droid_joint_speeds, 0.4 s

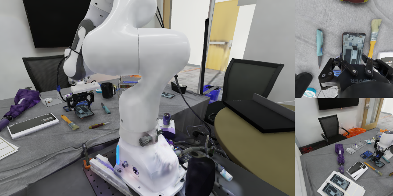R joints -33 34 31 -130 -40 156 26, 521 27 29, 2 2 -100, -4 100 2, 76. Camera -315 224 433, 72 -58 -38, -63 -78 0

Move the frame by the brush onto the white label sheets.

[0.21, -0.01, 0.35, -0.05, -0.16, -0.14, -0.57, 0.37]
